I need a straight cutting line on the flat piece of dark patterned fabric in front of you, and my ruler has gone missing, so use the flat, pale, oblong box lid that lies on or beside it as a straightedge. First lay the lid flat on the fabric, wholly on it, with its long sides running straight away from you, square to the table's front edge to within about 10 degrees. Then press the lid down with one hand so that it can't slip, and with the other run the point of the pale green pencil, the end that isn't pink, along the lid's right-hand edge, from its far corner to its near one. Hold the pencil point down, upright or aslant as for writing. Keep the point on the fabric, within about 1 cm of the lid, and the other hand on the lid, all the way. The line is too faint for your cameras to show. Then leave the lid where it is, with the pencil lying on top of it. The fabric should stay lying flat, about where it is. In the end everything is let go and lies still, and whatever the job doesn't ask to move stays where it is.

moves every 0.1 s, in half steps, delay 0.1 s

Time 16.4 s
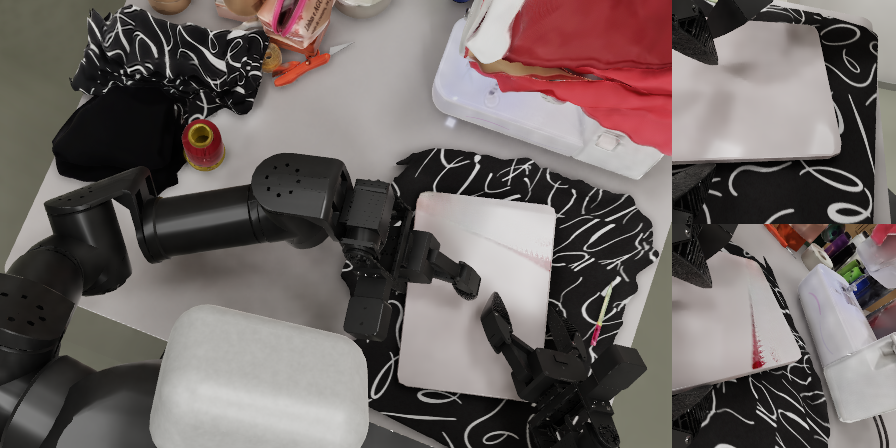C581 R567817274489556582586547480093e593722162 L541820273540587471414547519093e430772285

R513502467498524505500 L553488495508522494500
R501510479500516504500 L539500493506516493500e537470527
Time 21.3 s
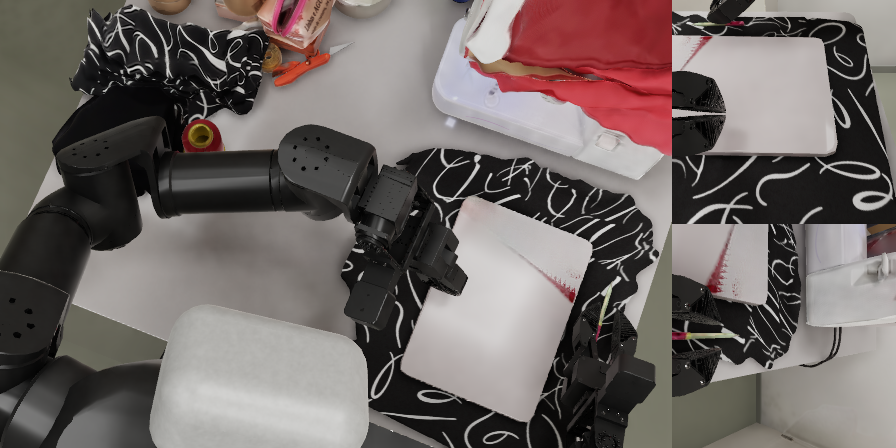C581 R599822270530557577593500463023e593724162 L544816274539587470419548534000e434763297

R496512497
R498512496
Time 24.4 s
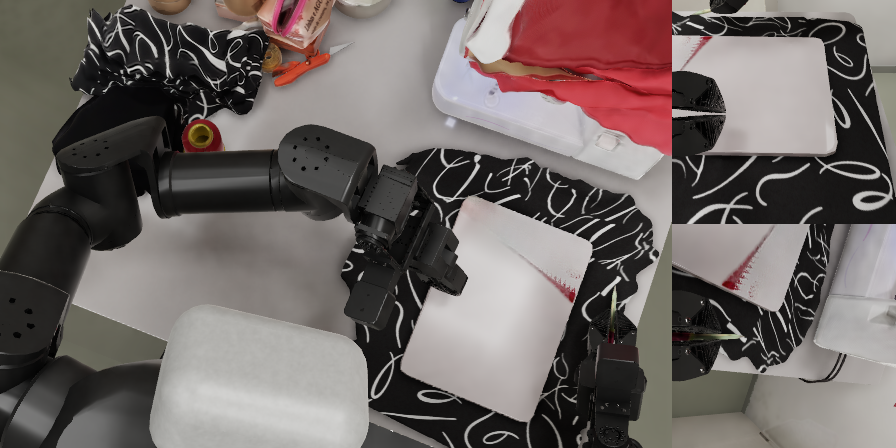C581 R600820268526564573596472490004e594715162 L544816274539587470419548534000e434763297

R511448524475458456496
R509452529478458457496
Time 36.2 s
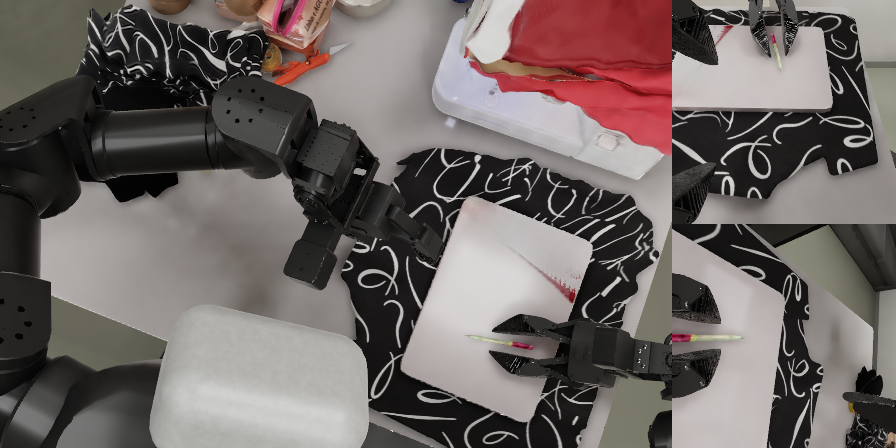C581 R557823258419557516519500598026e591743180 L526806286539587470419548534093e417754305

hold
hold
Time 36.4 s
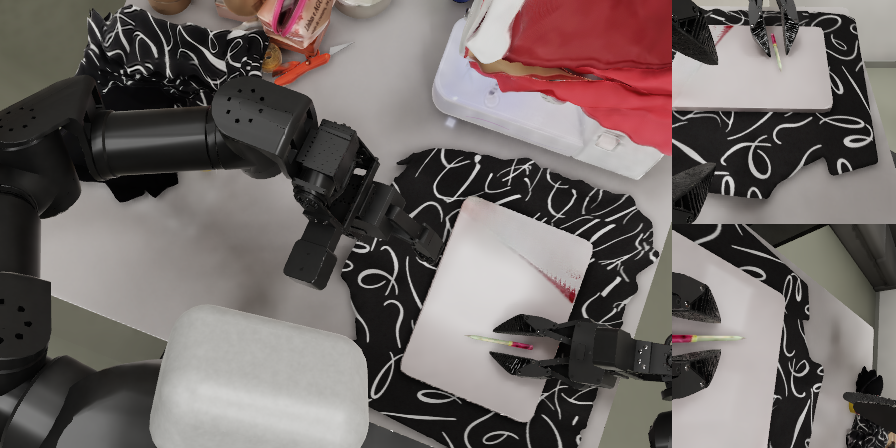C581 R557823258419557516519500598026e591743180 L526806286539587470419548534093e417754305

hold
R500486500
R501472502
R514440498502500499540
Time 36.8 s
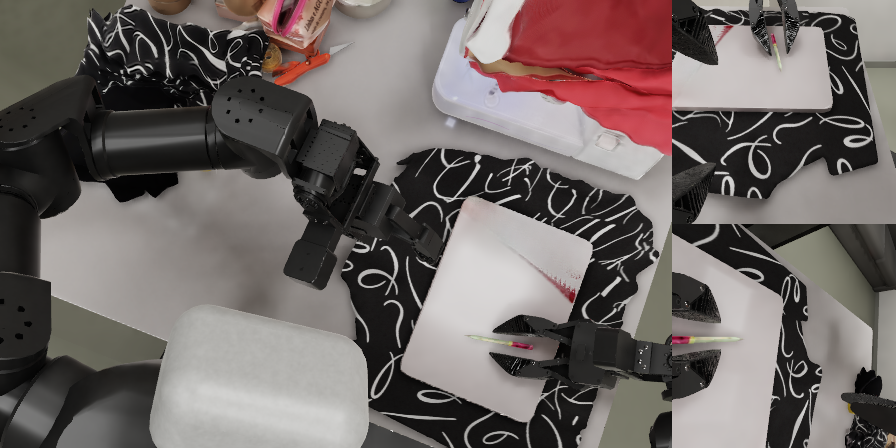C581 R557820257419557515519501598026e592741178 L526806286539587470419548534093e417754305

R530414493502500499540
R558418482502500499540
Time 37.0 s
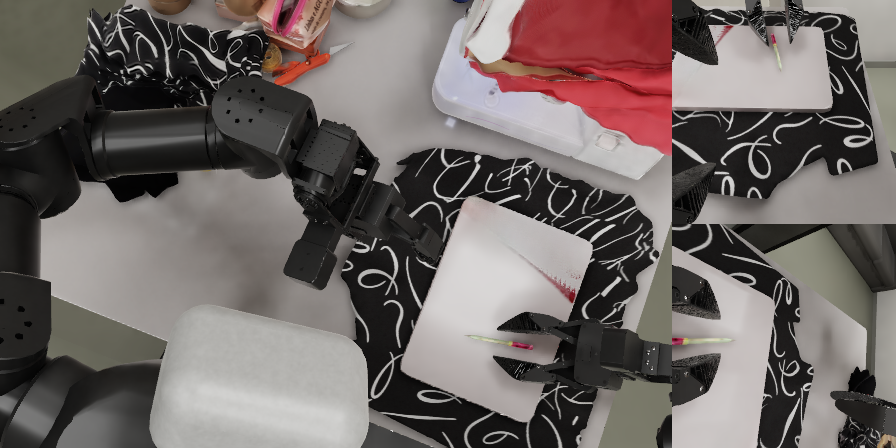C581 R558814257419556515519501598044e593738177 L526806286539587470419548534093e417754305

R575432476502500499538
R571452478499502498526
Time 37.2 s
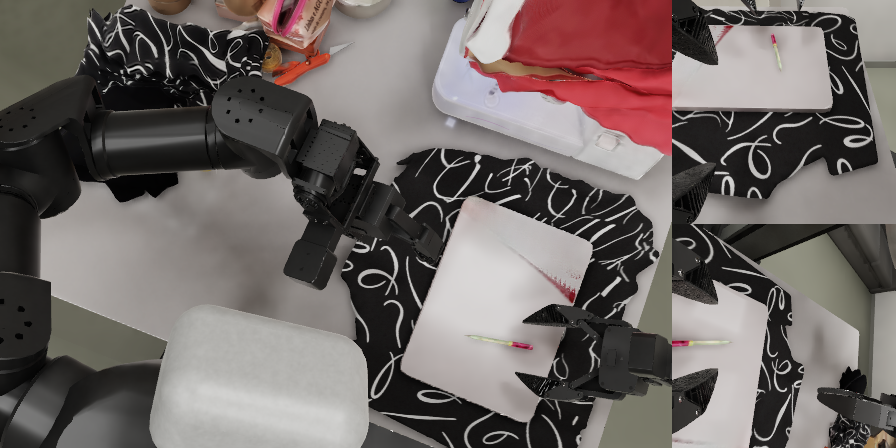C581 R564806254419556515519501598069e594733174 L526806286539587470419548534093e417754305

R561460484501502497516
R540474490502500499506
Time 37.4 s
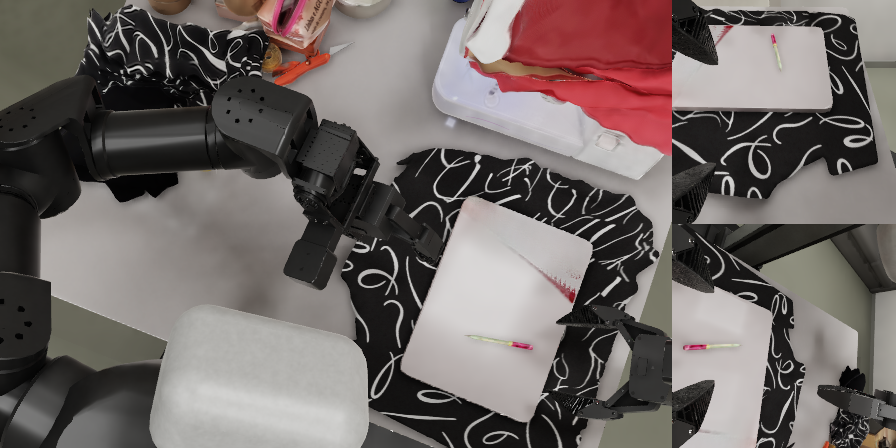C581 R572801251419556515519501598090e595730173 L526806286539587470419548534093e417754305

R526484494
R511492499
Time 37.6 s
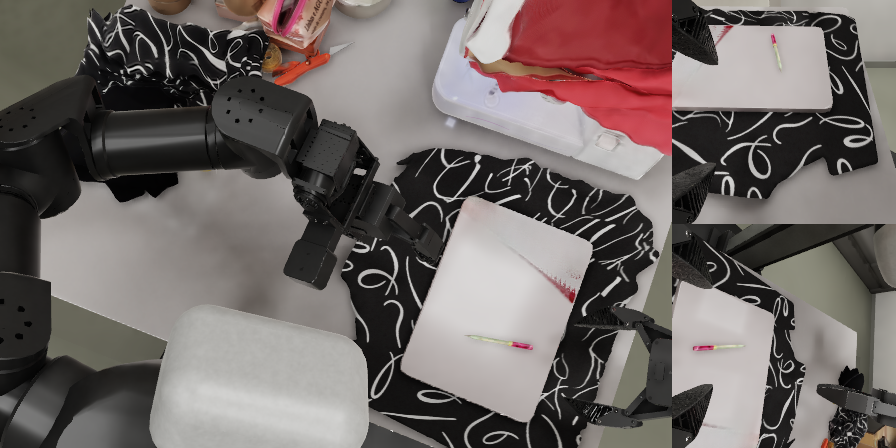C581 R575800251419557515519501598092e595729173 L526806286539587470419548534093e417754305

R505496502
hold
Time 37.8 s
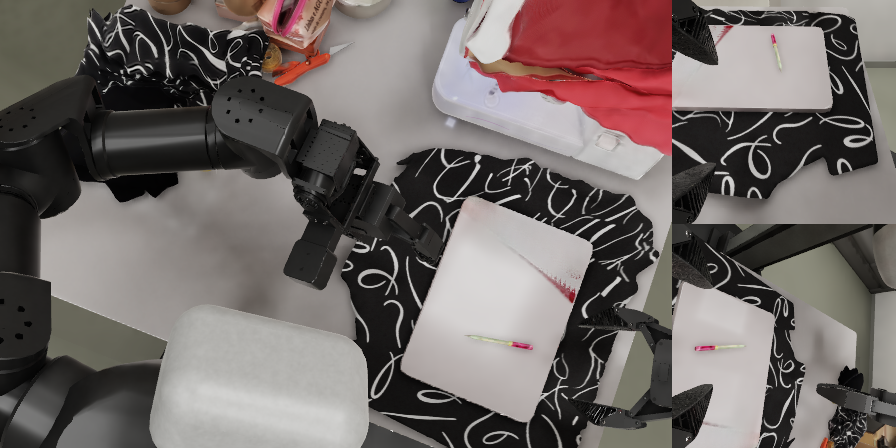C581 R575799251419557515519501598092e595729173 L526806286539587470419548534093e417754305

hold
hold
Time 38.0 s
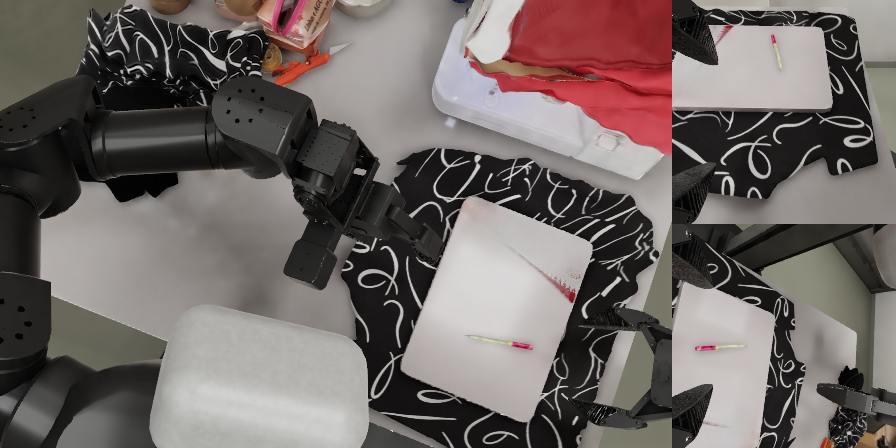C581 R575799251419557515519501598092e595729173 L526806286539587470419548534093e417754305

hold
hold
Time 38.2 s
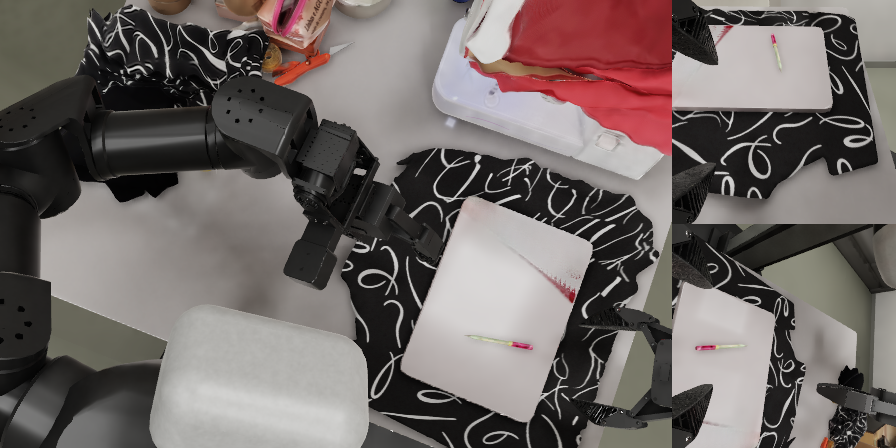C581 R576799251419557516519501598092e595729173 L526806286539587470419548534093e417754305

hold
hold
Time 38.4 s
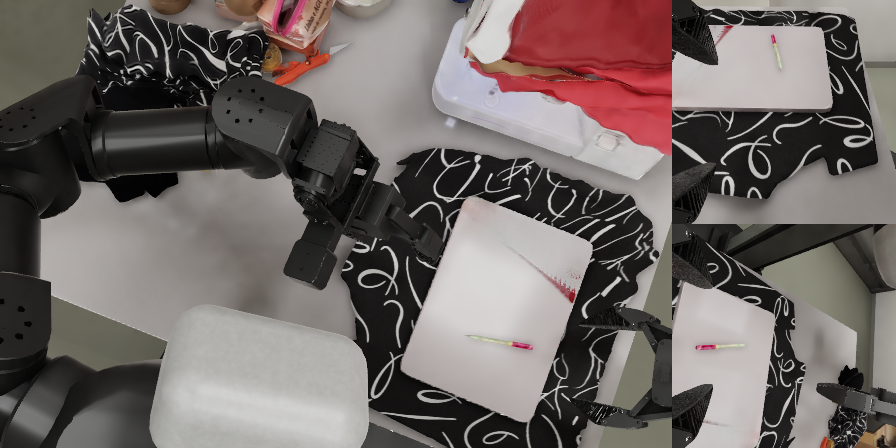C581 R576799251419557516519500598092e595729173 L526806286539587470419548534093e417754305

hold
hold
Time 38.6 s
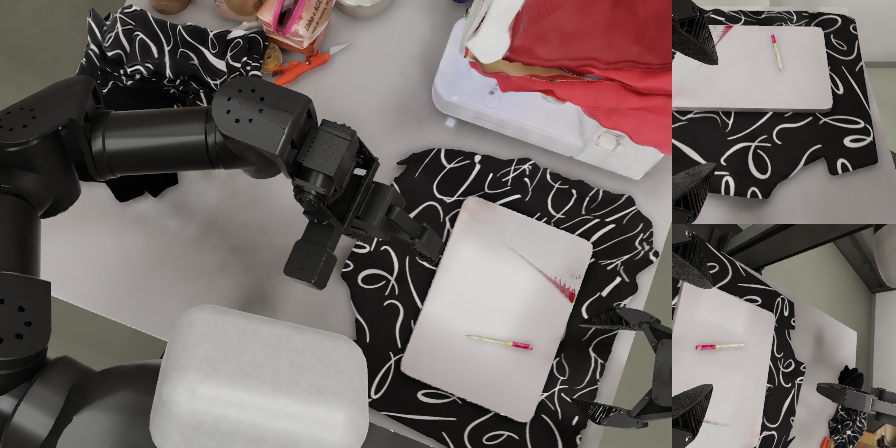C581 R576799251419557516519500598092e595729173 L526806286539587470419548534093e417754305

hold
hold
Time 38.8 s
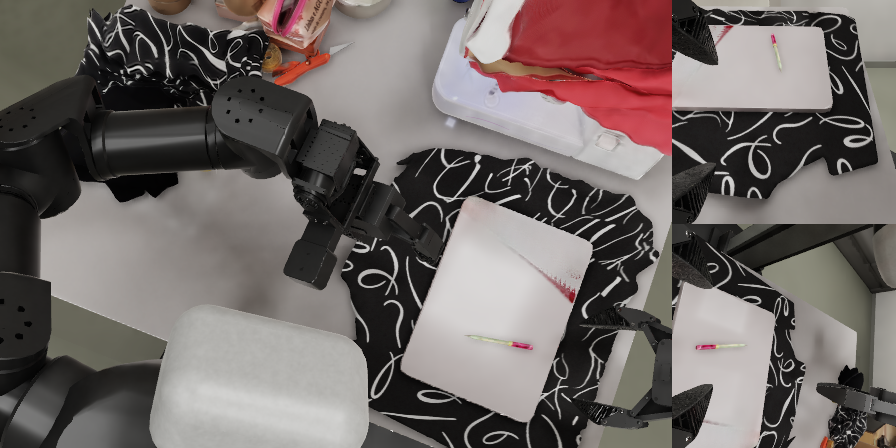C581 R576799251419557516519500598092e595729173 L526806286539587470419548534093e417754305

hold
hold
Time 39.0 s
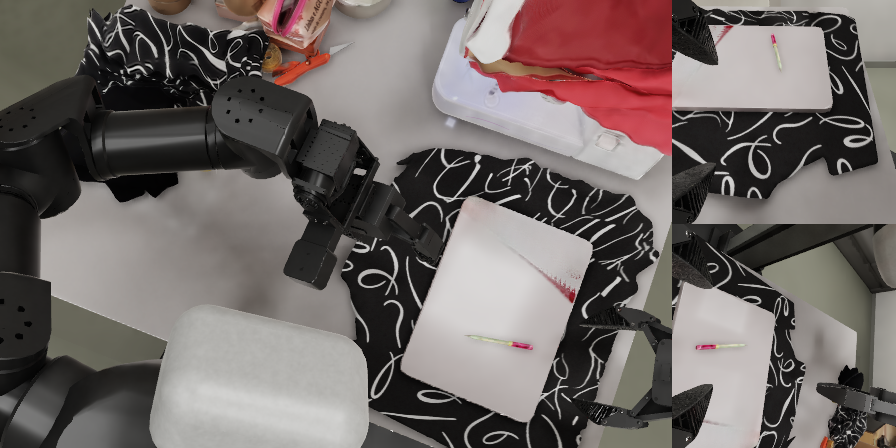C581 R576799251419557516519500598092e595729173 L526806286539587470419548534093e417754305

done
